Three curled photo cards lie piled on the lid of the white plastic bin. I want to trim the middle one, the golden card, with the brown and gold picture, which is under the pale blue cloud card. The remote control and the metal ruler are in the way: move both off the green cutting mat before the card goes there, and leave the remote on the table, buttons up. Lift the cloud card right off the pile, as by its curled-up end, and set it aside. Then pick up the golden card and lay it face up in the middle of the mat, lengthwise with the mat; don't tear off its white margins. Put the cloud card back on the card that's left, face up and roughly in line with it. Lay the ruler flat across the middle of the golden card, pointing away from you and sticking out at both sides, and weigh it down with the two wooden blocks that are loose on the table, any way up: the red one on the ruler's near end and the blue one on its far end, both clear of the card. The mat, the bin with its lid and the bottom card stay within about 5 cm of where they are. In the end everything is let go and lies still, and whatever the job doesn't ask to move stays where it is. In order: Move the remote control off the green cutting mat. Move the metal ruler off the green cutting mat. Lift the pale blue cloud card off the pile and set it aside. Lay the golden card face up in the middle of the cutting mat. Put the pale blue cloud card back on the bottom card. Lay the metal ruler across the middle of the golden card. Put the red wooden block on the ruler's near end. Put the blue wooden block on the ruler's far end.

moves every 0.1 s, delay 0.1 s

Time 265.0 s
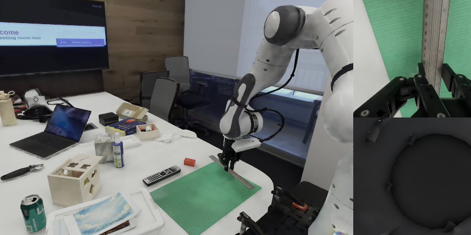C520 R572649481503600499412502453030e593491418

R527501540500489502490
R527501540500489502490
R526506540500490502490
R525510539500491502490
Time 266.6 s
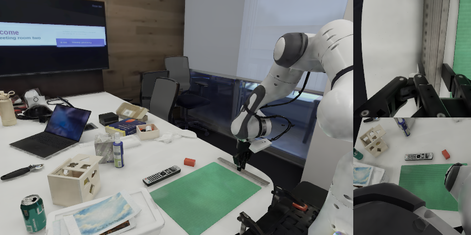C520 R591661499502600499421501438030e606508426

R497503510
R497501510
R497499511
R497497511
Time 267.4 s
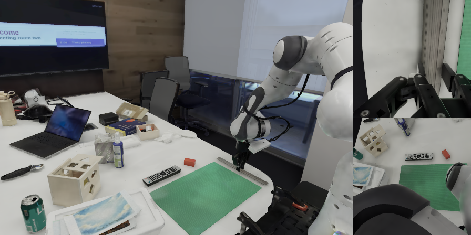C520 R590662502501600500421501438030e606510427

hold
hold
hold
hold
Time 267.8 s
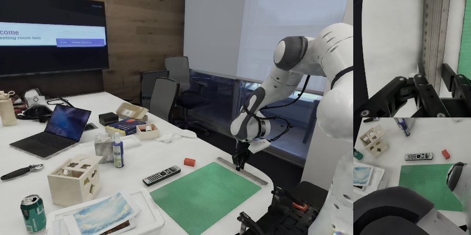C520 R590662502501600499421500438030e607511427

hold
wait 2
R500499500500499500516
R500499500500499500516
R496476497499500501516
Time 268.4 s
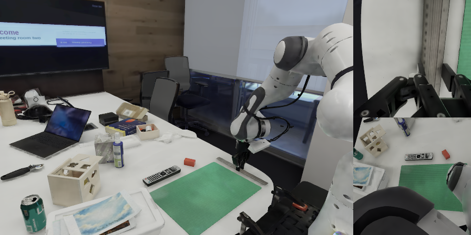C520 R590662502501600499422500438035e607510427

R491453493499500502510
R481448484497500503500
R474450473495500505500
R472461466494501505500
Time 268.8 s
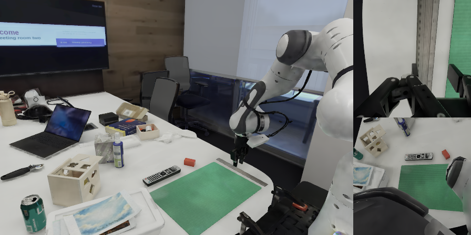C520 R585652502498600498422498437046e608505425

R468472461494502507495
R467479459493502507495
R466483459493502508500
R465483459493502508500
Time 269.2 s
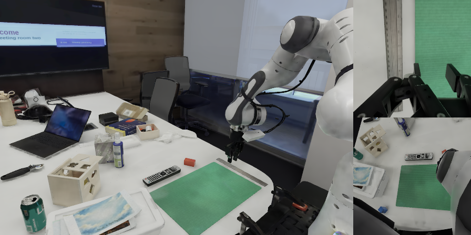C520 R574646494492599493423489438041e608498422

R465482460494502508500
R466481461494502508500
R467481461494501507500
R467481461493501507500
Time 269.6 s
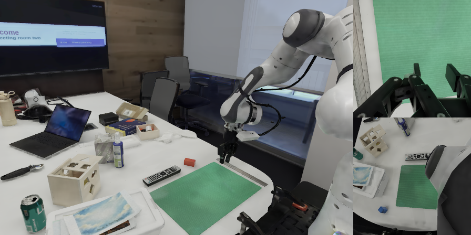C520 R563644486485598488423480439041e608495421

R468481462493501507500
R468481462493502507493
R468481462494502507493
R469482463494502507495
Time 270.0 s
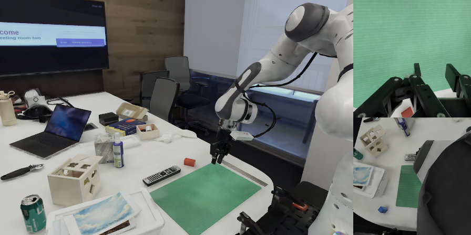C520 R551640478477596482425471440037e608493420

R469483462494502507500
R469483462493502507500
R470483463493502507500
R469483464493502507495
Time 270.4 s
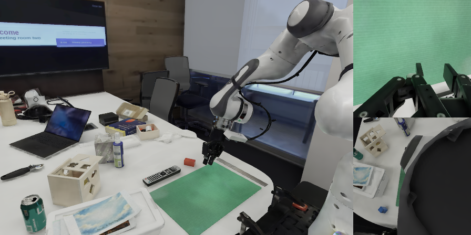C520 R538635468469592476428460443035e608491419

R469483464494502507495
R470484464494502506500
R470485464494501506500
R470486464494502506500
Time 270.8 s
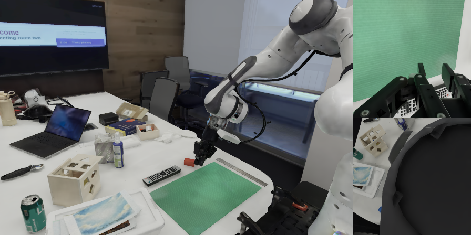C520 R526631460462588470431452445029e608490418

R470486465493502507500
R469487465493502507500
R469488465493502507500
R468490466493502507500
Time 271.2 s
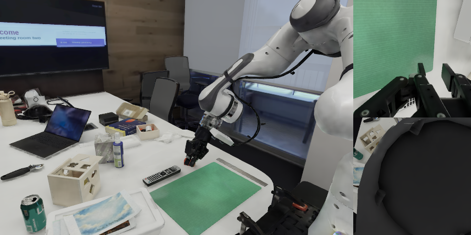C520 R517627452457584466434445448029e607490418

R467491466493502507493
R466492466493503508493
R467493467493503508495
R466493468493503508500
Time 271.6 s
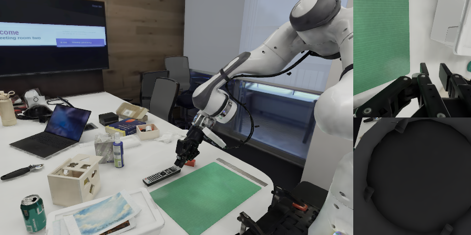C520 R505622443451578461439437451022e606491419

R466493469494503508500
R466494469494504507500
R465495469494504507495
R464497469494504507495
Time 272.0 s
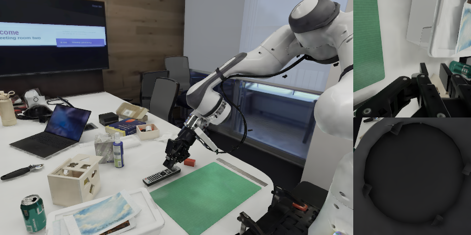C520 R493618434445570455445429456023e606494421

R465499470495504507500
R464505469495504507500
R463511468494504506500
R464514469494504505500
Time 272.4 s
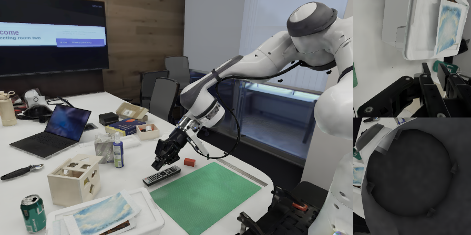C520 R484615427440564452450423460018e605499423

R465518472495504505500
R468520477496504504500
R472520482496504504500
R480517488497503502500
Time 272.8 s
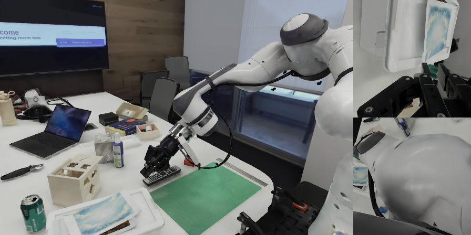C520 R473618418436558449455418464018e602507426

R483516491497503502500
R486514492498503501500
R486514491498503501500
R487514491498503500500
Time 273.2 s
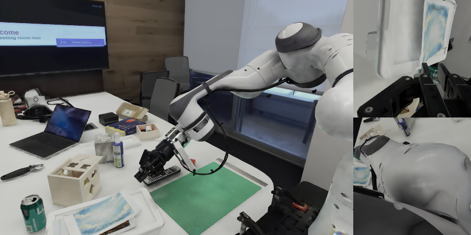C520 R470620416434555448457416466018e600512427

R488514491498503500500
R489514491499503499500
R489513491499503499500
R489513491499503499500
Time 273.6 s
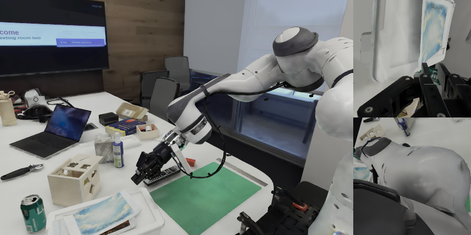C520 R467622414433553447459415467018e599515428

R492512492499503499500
R494511494499503499500
R497511495500503499500
R498510496500503498500
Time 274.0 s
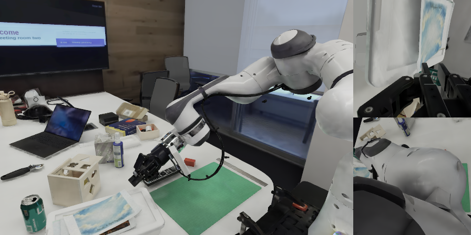C520 R465622413433552447459415468018e598517428

R498509496500503498500
R498509496500503498500
R499508495
R500507495
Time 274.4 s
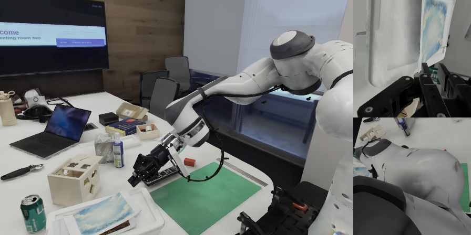C520 R464623413432552449458415469018e597517428

R503506497
R504504498
R504501500
R503500500
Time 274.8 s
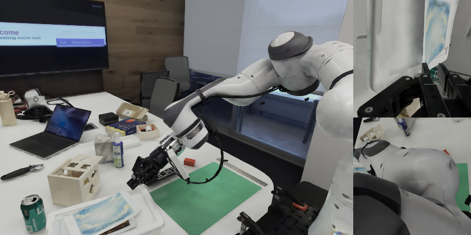C520 R464625412432553449457415469018e596518428

R502499500
R502498500
R502498500
R502498500
R502498500
R502498500
R502498500
R502498500
R502499501
R501499500
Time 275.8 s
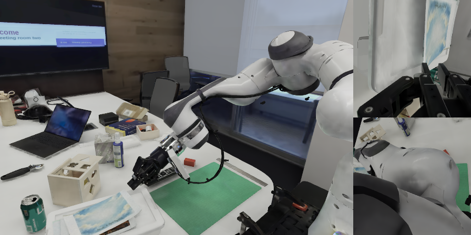C520 R465625412432553449457415468018e596517428

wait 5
R498504501
R497509502
R495514503
R494518503
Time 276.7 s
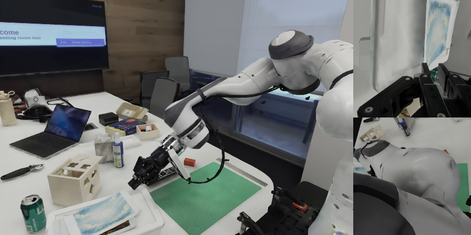C520 R465625412433553449457416468018e596517428

R491519502
R489518501
R485515498
R482511497
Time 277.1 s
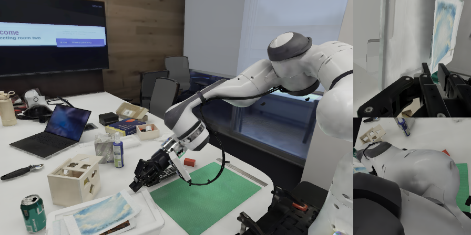C520 R466628412433554449456416469018e595518428

R479509495
R477508493
R476508492
R475507492
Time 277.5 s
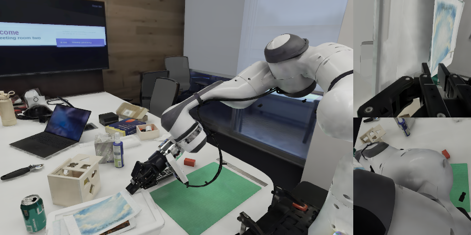C520 R463629409434554448457416468018e593520428

R475506493
R476506494
R480503497496502504500
R483500500493502507500
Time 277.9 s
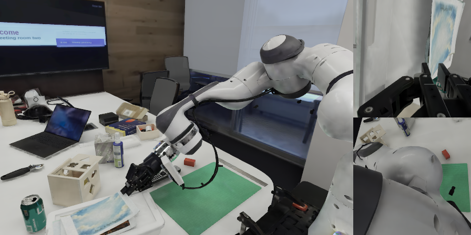C520 R459629407434554448457416467018e590521427

R486498502491503510492
R489495502490502512492
R491492502489501514487
R492489503489501514494
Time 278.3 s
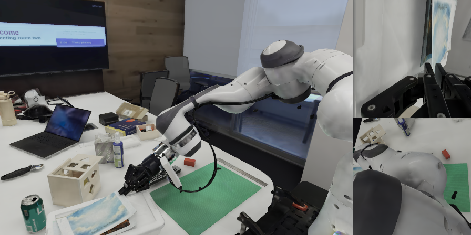C520 R458628406430547446462412472009e592526428

R491485503492501511491
R491482503494501508500
R491470501496501505500
R492458500497500504500e505480499
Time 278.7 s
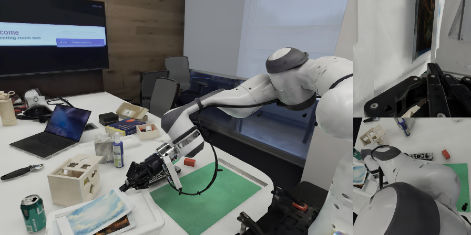C520 R457623407426539445468408477002e597529429

R495465498498499503500e503480499
R500478498
R504490498
R504496497
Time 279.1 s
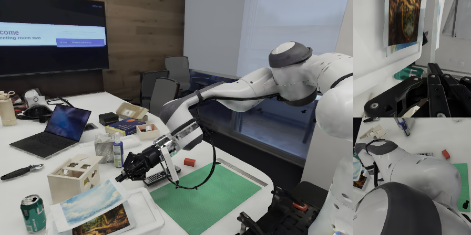C520 R455615407425537445470407478001e597526429

R503498497
R503499498
R503500499
R502500501
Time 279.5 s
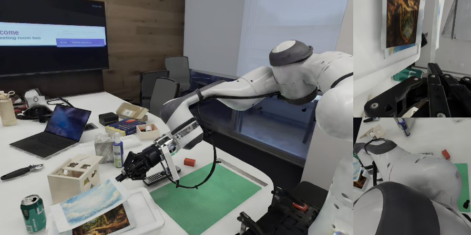C520 R455614406425536444471407479001e597525429

hold
hold
hold
hold
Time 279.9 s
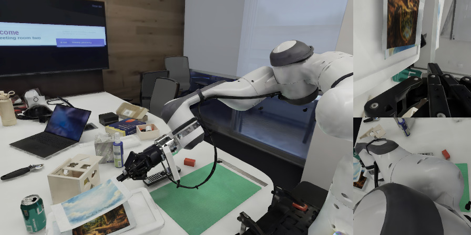C520 R455614407425536444471407479001e598525429

hold
hold
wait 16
R515500503
R529500507
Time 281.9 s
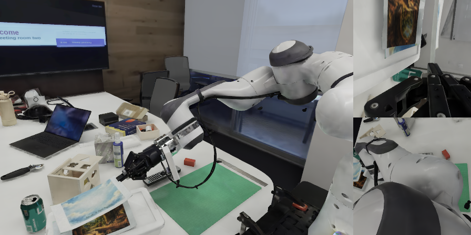C520 R455615407426536444471407479001e598524429

R541500510
R551497510500500500498
R556495509
R555495506
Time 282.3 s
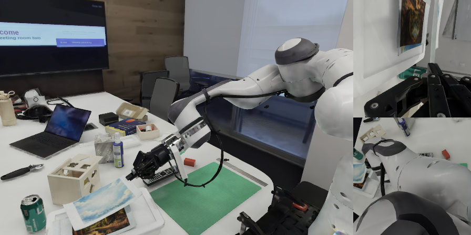C520 R464616411426537444470407479001e604522429

R554495504
R553495503501499500498
R551496502
R551496502
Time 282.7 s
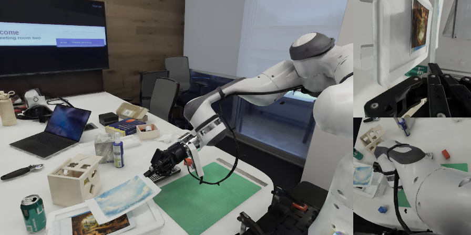C520 R479616416425537445469407480001e615518428

R552496502502498499498
R551496502502498499498e533478488
R551496502503497500498
R551496501503497500498
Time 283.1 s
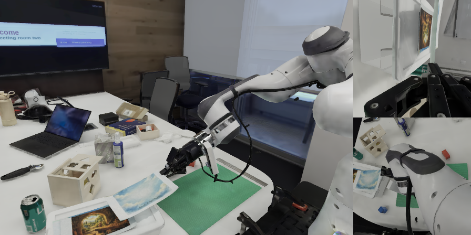C520 R493616420425537445468407480001e624513425

R550497501503497500499
R550497501502497500498
R551497501502498500499
R549498501502498500498
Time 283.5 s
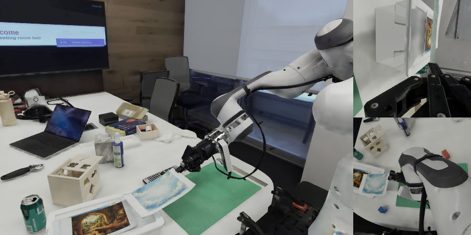C520 R509616424425538445467408480001e632507421

R549498500502497500499
R549498500502497500499
R547498500503497500499
R547499501503497500498
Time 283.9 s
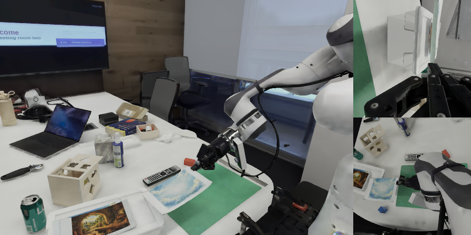C520 R524616427426539446467408479001e639502416

R548499501503497500499
R546500500502497500499
R544507500502497500499
R543514501502497501499e513500493
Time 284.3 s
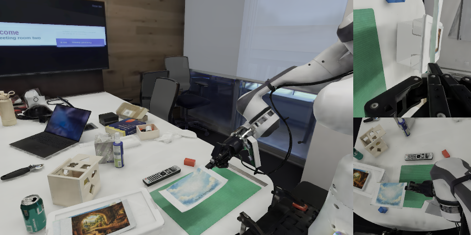C520 R536616430426540446466409479001e643499413

R533515500502497501499e509505496
R526525500502498502499
R520533499502497502499
R515536498501497502499
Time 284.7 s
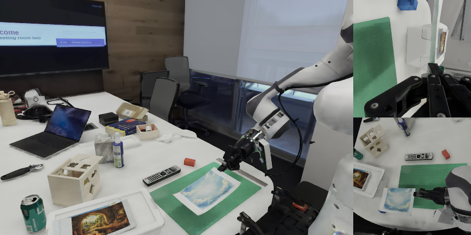C520 R549621432427542447464409477001e645500412

R510543498501497503499
R505549498500497503499
R503551498500497503499
R502551498500498504499
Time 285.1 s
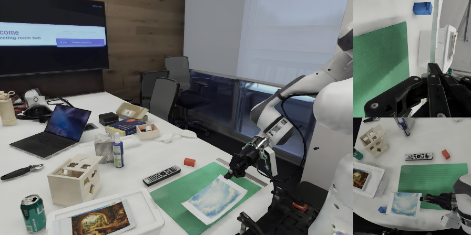C520 R554631433427543446464410477001e646505413

R501548498500498504499
R500542497500498504499e500543511
R498536496500498503499e499538509
R497531495500497503499
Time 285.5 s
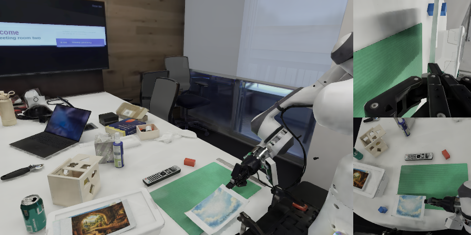C520 R558642434427543447464410477001e646514416

R494524494500497503499
R493521493500497503499
R493520492500497503499
R493520491500497503499
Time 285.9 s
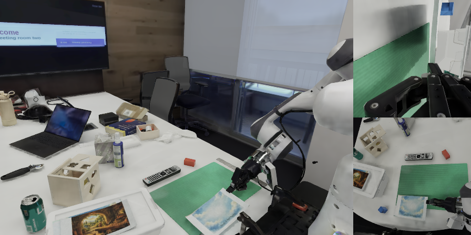C520 R558647435427542447464409477001e645518418

R492519490500497503499
R492520490500497503499
R492520490500498502499
R492517490500498502499
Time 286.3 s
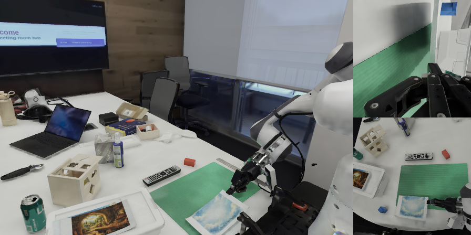C520 R558650435427542446465409477001e645521419

R492514490500498502499
R492512490500497502499
R492511490500497502499
R492510491500498502499
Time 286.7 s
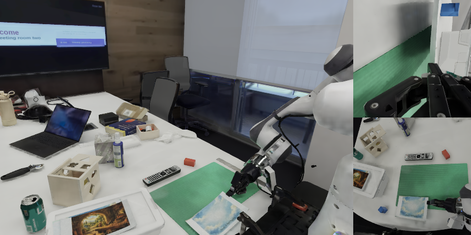C520 R558652434428542445465409477001e644523419

R493507495
R496503499
R498500502
R500498503
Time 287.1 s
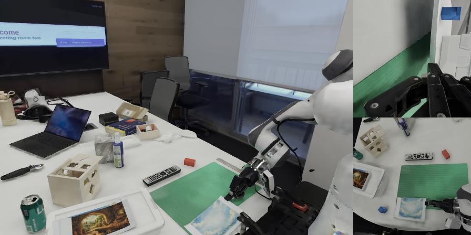C520 R556654432428540444467409477001e644526419

R501497502
R501497501
R501498500
R502498499
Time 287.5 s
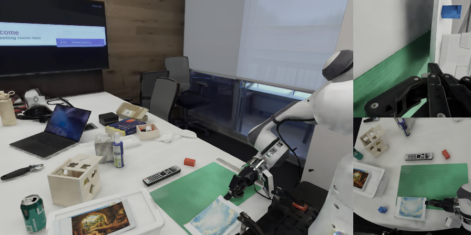C520 R556654433427540444467409476001e644526419

R502498499
R501498498
R501498498
R500499497
R500499498
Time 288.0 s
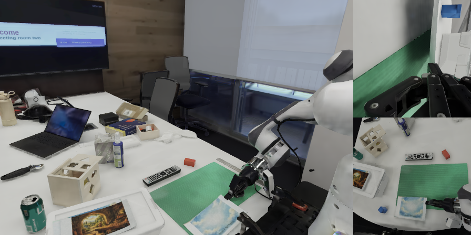C520 R556654433427540445467408476001e645526419

hold
hold
hold
hold
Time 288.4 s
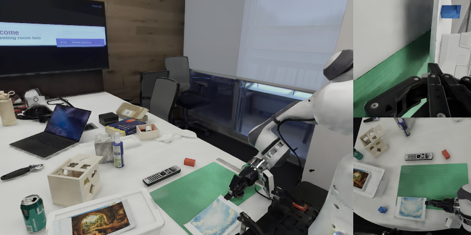C520 R556654433427540445467409476001e645526419

hold
hold
hold
hold
R498501499500500499514
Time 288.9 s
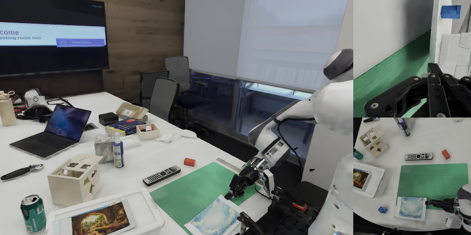C520 R557654433427541445467409476001e645525419

R497501498501500499514
R499505499502500498514
R501508501502500497505
R506509504503500497500
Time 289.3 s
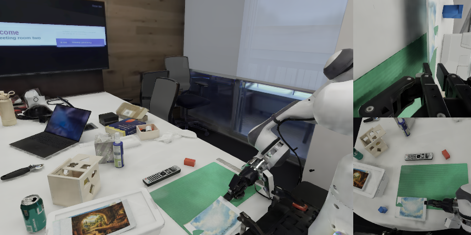C520 R556655433427543446466410475017e645525419

R510509507503499496500
R515505510502499496500
R520502513501499497500
R514482511
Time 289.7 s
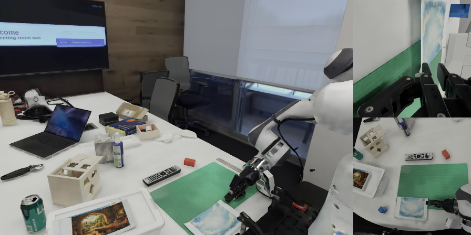C520 R559656435429546447463411473017e645523419

R506463507
R488452497499501499500
R473447488
R464454482498504499500
